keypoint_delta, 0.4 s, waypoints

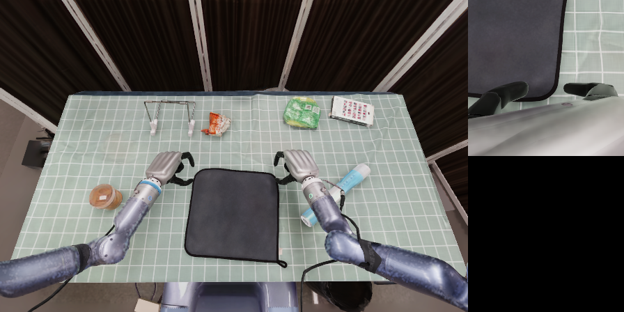R 138 676 220, -55 84 -2, -2 0 100, 40, tips 4 97 115, -6 131 138, -12 84 79, -28 86 69, -45 90 61. L -137 672 217, 66 75 0, 4 -3 100, 41, tips -5 93 120, 11 128 143, 15 85 83, 32 86 77, 51 89 73. Camera 751, 0 93 38, 100 0 0

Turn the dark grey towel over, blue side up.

R472540507457466519467471496t500502497i500497499 L554532540510495468508486492t500502497i500496499
